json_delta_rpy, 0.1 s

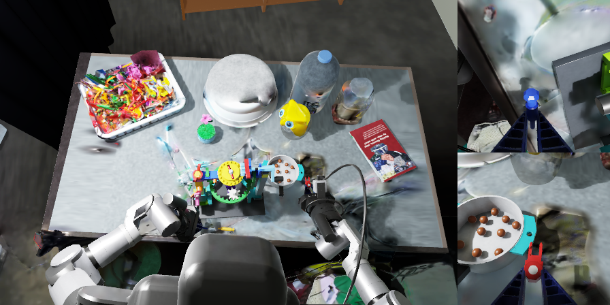R 473 -310 77, 82 16 -55, 19 -98 0, 18. L 306 82 46, 10 -31 -95, 98 -16 15, 12. Camera 39 -12 1326, 40 0 -91, 5 -100 2

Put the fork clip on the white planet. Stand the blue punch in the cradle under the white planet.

{"right": {"position": {"x": -8.5, "y": 10.8, "z": 4.0}, "rotation": {"roll": -0.1, "pitch": 0.0, "yaw": 2.0}, "grip": 0.03}, "left": {"position": {"x": 0.9, "y": -0.3, "z": 0.0}, "rotation": {"roll": -0.1, "pitch": -1.5, "yaw": -2.3}, "grip": 0.00}}
